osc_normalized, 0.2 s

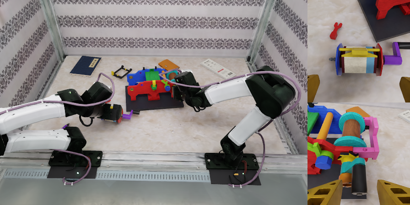R 297 -123 114, 86 11 -50, 14 -99 2, 39. L 170 200 109, 69 -15 -71, -20 -98 1, 92. Camera -534 -14 820, 73 2 -69, 2 -100 0

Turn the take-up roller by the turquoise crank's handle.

[0.002, 0.000, -0.001, 0.000, 0.000, 0.000, 0.18, 0.000, 0.000, 0.000, 0.000, 0.000, 0.000, -0.99]
